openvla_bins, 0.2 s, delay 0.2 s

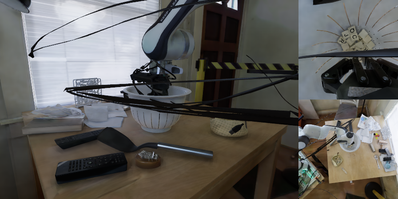R 41 65 716, -1 97 23, -61 -18 77, 17. Camera 275, 1 -97 -23

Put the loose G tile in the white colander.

128 128 128 128 128 128 102
